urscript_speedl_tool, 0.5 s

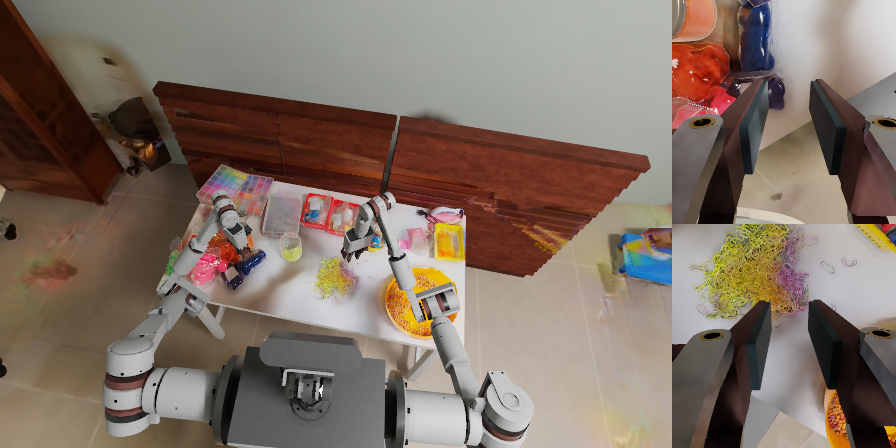R 86 1147 607, -5 99 10, 91 1 41, 24. L -286 1135 606, 1 100 0, 70 0 -72, 27. Camera 1333, 2 84 54, 100 -3 0

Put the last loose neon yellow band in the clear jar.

speedl(in_tool([-0.153, 0.134, -0.020, -0.03, -0.20, 0.12]), a=5) # right
rq_move(175) # right
speedl(in_tool([0.000, 0.000, 0.000, 0.00, 0.00, 0.00]), a=5) # left
rq_move(165) # left
